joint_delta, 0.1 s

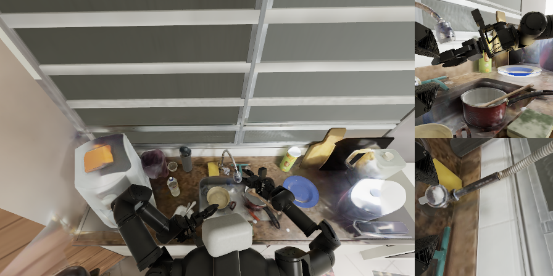R joints -33 -55 45 -102 -77 16 -3, 594 -148 242, 75 55 -37, 47 -83 -29, 69. L joints 62 143 16 -151 8 43 53, 333 10 290, 55 -80 -23, -13 19 -97, 35. Camera -40 46 1378, 63 1 -77, 0 -100 -2

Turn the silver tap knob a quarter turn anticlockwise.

done
